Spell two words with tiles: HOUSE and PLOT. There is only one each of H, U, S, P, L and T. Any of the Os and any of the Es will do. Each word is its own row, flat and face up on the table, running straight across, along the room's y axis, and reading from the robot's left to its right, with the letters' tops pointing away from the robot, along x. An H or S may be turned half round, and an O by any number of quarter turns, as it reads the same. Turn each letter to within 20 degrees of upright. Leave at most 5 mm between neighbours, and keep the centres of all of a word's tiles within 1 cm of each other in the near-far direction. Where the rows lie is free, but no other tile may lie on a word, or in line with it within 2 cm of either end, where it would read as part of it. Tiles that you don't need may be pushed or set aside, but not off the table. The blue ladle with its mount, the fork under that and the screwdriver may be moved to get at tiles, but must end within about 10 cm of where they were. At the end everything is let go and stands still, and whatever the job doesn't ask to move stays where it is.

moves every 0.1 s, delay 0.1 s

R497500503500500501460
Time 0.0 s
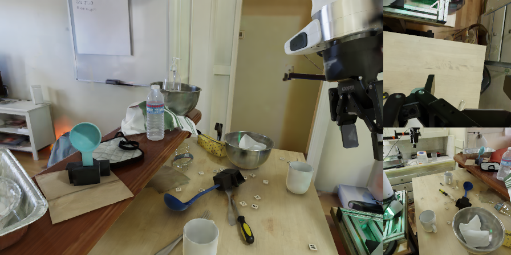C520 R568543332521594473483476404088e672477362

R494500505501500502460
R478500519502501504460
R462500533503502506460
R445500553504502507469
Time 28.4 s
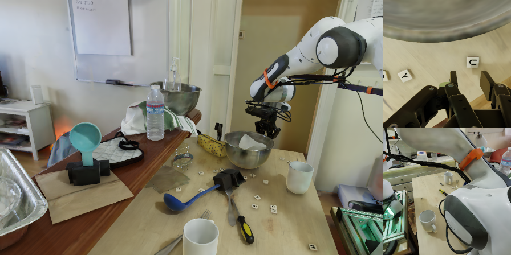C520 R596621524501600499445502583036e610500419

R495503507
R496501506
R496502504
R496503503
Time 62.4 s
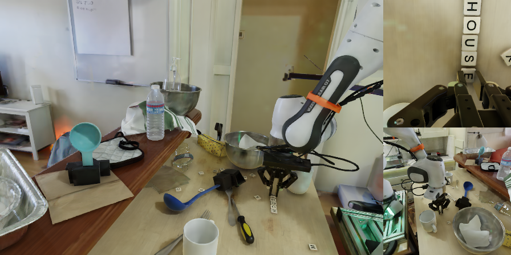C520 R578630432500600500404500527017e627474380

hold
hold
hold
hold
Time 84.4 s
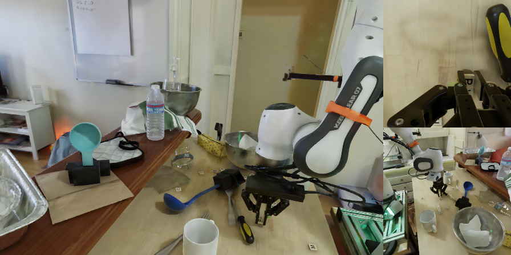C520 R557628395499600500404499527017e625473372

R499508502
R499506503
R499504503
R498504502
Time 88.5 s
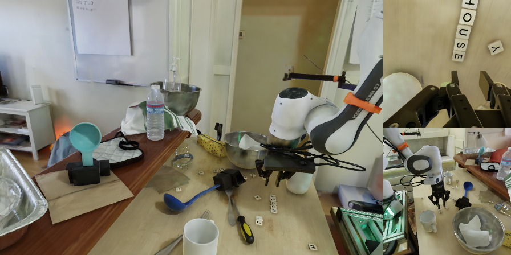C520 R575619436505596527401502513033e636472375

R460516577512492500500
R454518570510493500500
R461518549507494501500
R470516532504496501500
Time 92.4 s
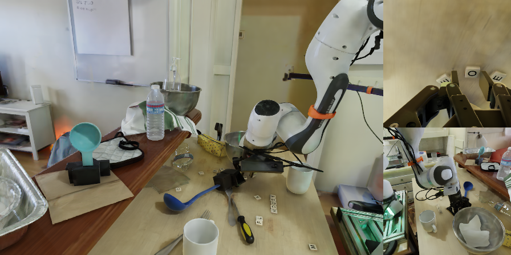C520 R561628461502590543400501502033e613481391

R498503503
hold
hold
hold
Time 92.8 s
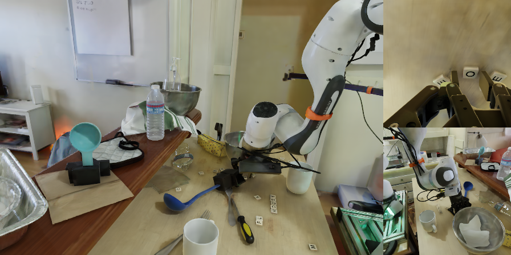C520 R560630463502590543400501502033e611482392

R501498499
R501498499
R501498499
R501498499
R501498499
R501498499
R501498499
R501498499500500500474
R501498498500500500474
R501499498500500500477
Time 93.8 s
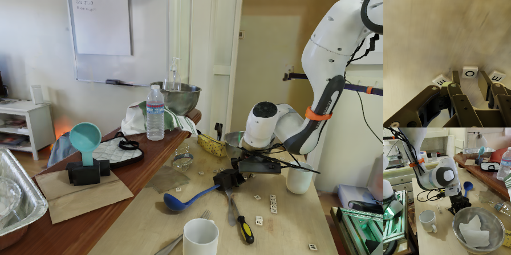C520 R559629463501590543400501502025e611482392

R502499498500500500488
R502500498500500500490
R502500498500500500490
R501500499500500500490
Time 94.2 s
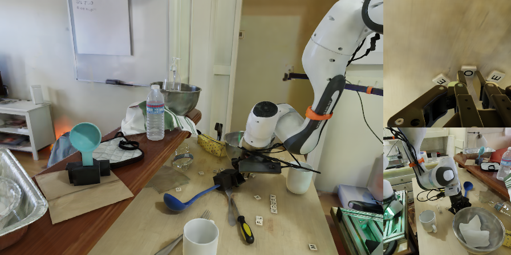C520 R559629463501590544400500502017e611482392

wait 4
R500495500
R500490500
R501479499
R502470497
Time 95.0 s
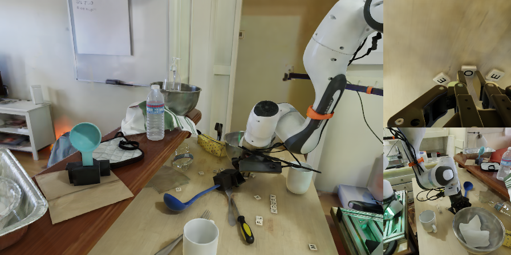C520 R559628463501590544400500502017e613481391

R509474487497502499490
R515480477494503498490
R522490459490505498490
R526495446487506498490
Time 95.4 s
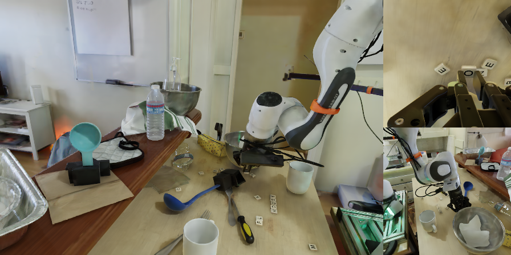C520 R559622461500591542400498504017e618478388

R524498436485507499490
R521498432484507499490
R514500430483507500490
R507502429483507500490
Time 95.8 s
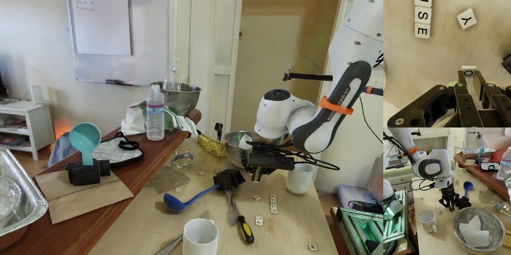C520 R565622445502596529401498513017e625475382

R498506430483507501490
R491509431483507501490
R486510439485506502490
R483510447487505501490
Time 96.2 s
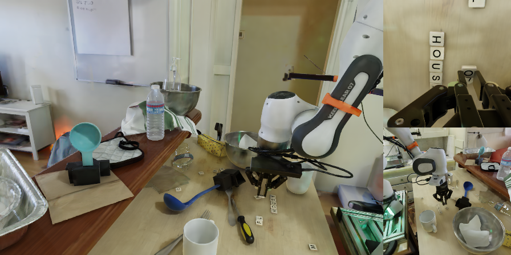C520 R564624422501599511403499523017e629473376

R487507464490503501490
R491505478493501500490
R495504490496500499490
R498504496497499499490
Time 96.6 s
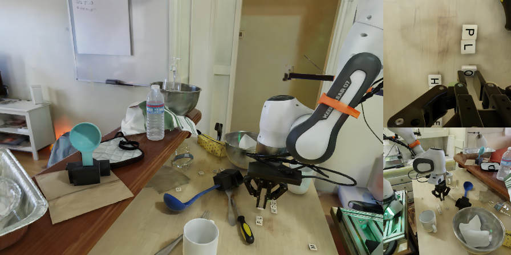C520 R561626411499600502404498527017e628473374

R498504497497499498490
R498504498498499498490
R498503498
R498503498
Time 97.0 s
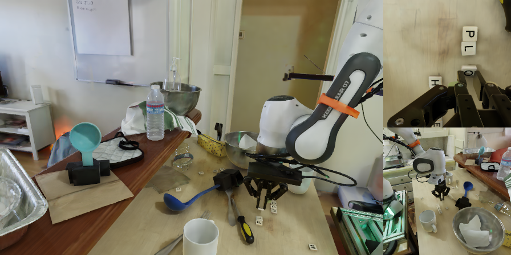C520 R561626410499600502404499527017e628473374

R497502499
R497502501
R497501503
R499500503
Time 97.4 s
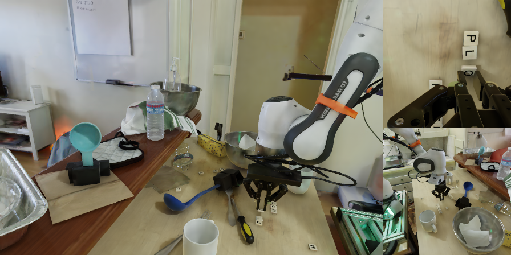C520 R561627409500600500403500526017e627473374

R500500503
R501500502
hold
hold
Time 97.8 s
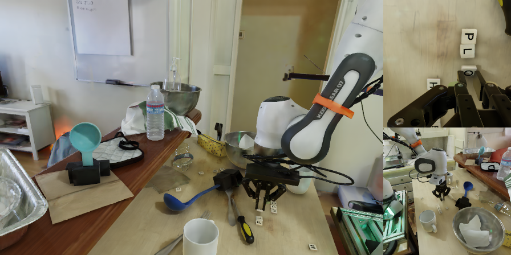C520 R560627410501600500403501526017e626473374

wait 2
R500503499
R500507499
R500508499
R499509500
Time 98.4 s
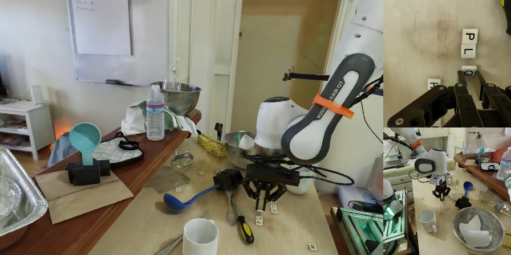C520 R560627410501600500403501526017e625473375

R498507501
R496505501
R495503501
R495501501
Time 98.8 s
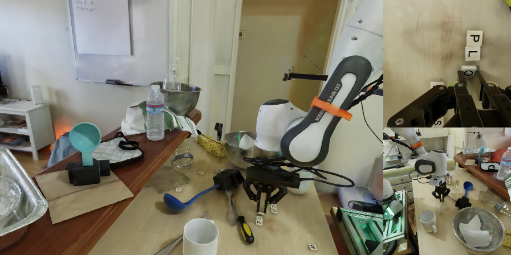C520 R561629409503600500404503526017e624474375

R495501501
R496501502
R496501502
R496501502
R497501501
R498501500
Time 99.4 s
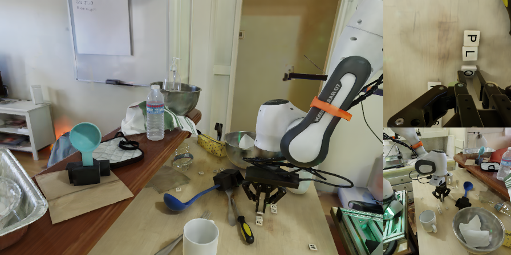C520 R560629409501600500403501526017e623474375

hold
hold
hold
hold
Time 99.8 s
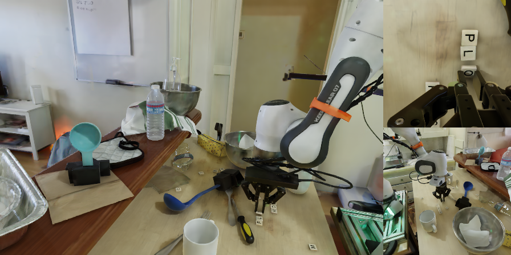C520 R560629410501600500404501526017e623474375

hold
R501500499499500501518
R501500499499500501518
R501500499500500500518
R501500499500500500509
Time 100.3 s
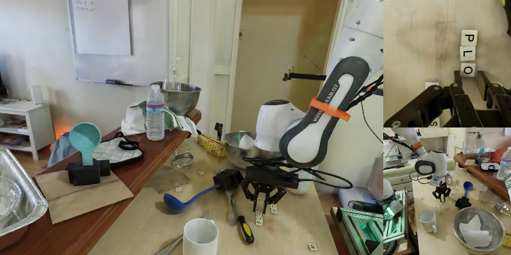C520 R560629410500600500404500527026e623474375

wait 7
R500494500
R500489500
R500470501
R500451502
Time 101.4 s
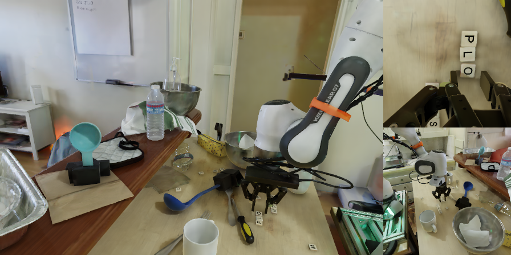C520 R560629409500600500403500526035e624474375

R493440513503497498500
R485435525505495498500
R472450545510491497500
R463469561513489496500
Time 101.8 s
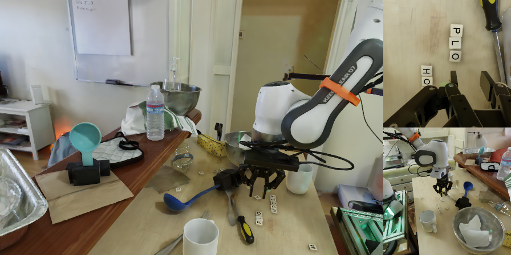C520 R556614413499600503402498521035e633472371

R456488573515487494500
R450502579515486493500
R445516582515485493500
R440525585516484495500
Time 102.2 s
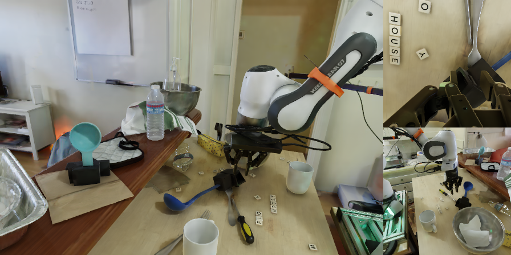C520 R546606428498599516400496509035e631472373

R438534586516484497500
R438540586516483498500
R444539579515485498500
R449537571513487499500
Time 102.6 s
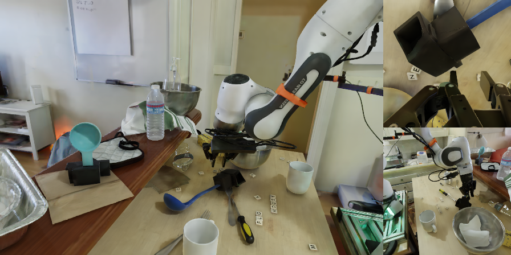C520 R528613452494594533401498489035e610480384

R462528552510491499500
R472520536507495499500
R482511522505497499500
R488505513503499499500
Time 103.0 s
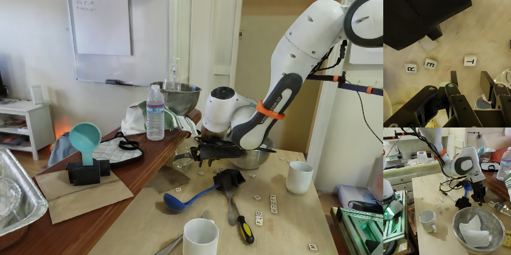C520 R518620466491591541402499480035e598489391

R493502508
R496502507
R498503506
R499504506
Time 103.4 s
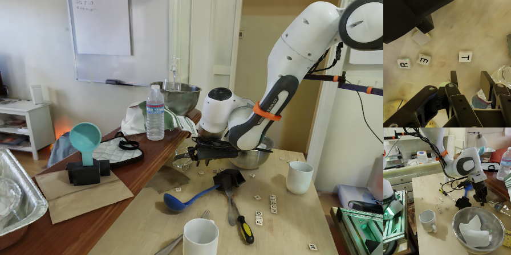C520 R516620467490590541402499479035e597490391

R499504505
R500503504
R500502502
hold
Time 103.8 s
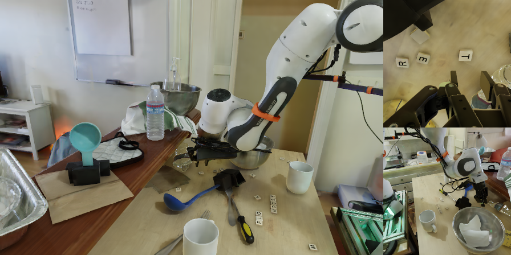C520 R515621468491590542402500479035e596491392

hold
R502499500
R501499499
R501499499
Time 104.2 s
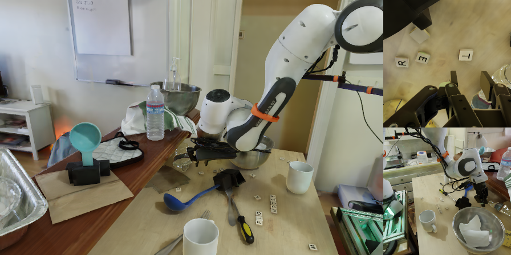C520 R515622469491590543402500479035e595491392

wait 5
R501502499
R501505498
R501511498
R501517498
R501521499
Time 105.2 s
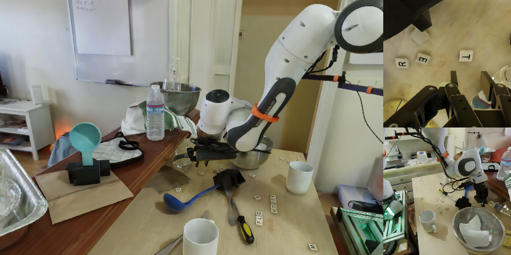C520 R515622468492590543402501480035e595492392

R501523500
R498519501
R496514502
R495508503
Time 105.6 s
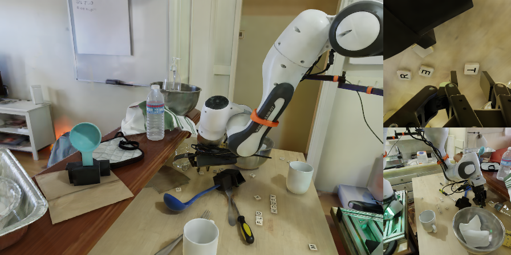C520 R517627468494590542402503480035e593493393

R494505503500499503500
R494503503500499503500
R495503502500499503500
R495503502
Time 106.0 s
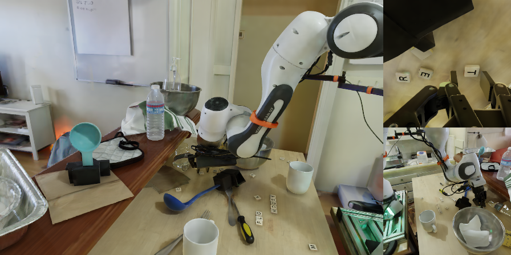C520 R517628468494590542402502480035e592494393

R497504502
R498503501
R499502500
hold
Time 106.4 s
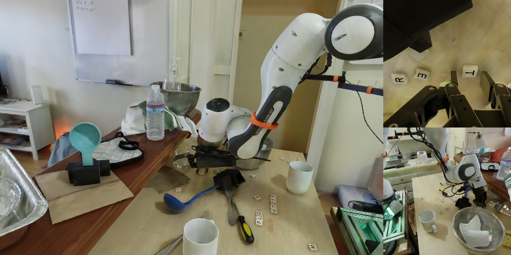C520 R516629468491590542402500480035e592495393

hold
hold
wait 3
R501499500500500500472
R500500500500500500472
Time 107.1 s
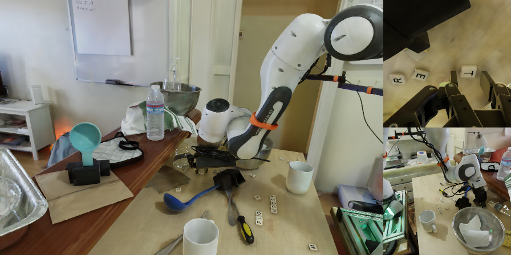C520 R516629468491590542402500480034e591495393

R500500500500500500475
R500500500500500500485
R500500500500500500490
R500500500500500500490
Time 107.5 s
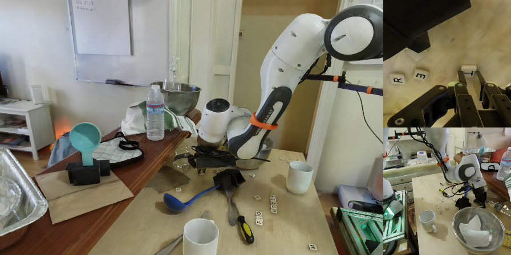C520 R516629468491590542402500480017e591495393

R500500500500500500490
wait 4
R500495500
R500490500
R501470499
R503451497
R514441486497503498490
R525439473493505497490
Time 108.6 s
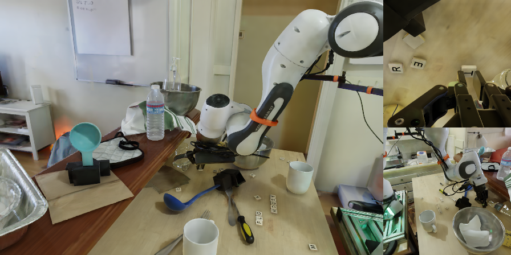C520 R514623470490589544402499480017e594492392

R543456451488509497490
R557474436484512497490
R568490425482514497490
R572498420481514497490
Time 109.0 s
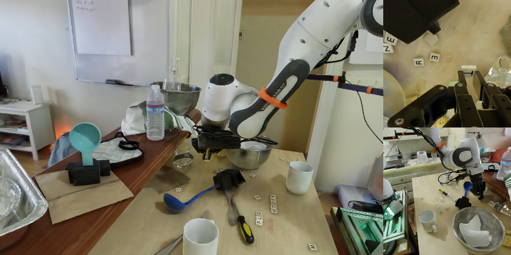C520 R521610460495593537400498491017e605483386

R573508419480515498490
R572514419480516500490
R571524420481516501490
R570531421482516502490
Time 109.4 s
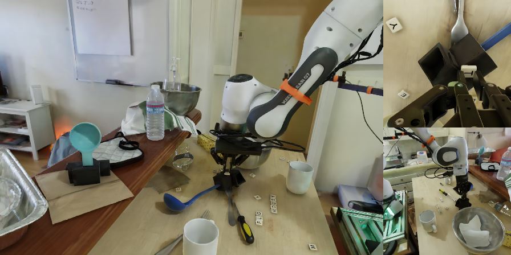C520 R539613440501598521400499507017e616477380

R568539425483515502490
R500500500500500500490
R500500500500500500490
R491490510502498501490
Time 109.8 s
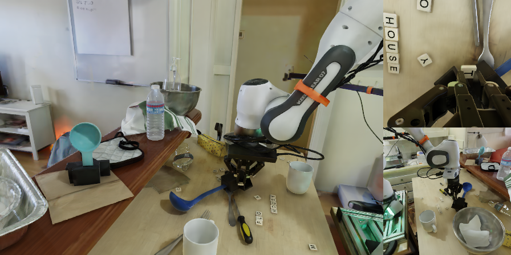C520 R547616431501599514401499515017e622475378

R494493506
R499497503
R501499501
hold
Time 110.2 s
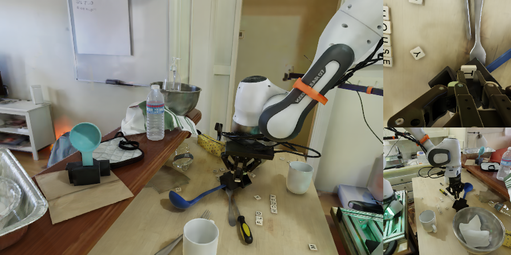C520 R545614433500599515401498514017e622475378

hold
R501498501
R501496501
R501491501500500498490
R502485500
R502480500500500497490
R502477498
R502480497
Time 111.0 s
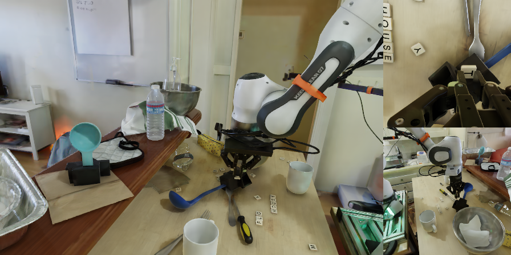C520 R545612434501599515401499515017e623474377

R502485495
R502490495
R502494495
R502496495
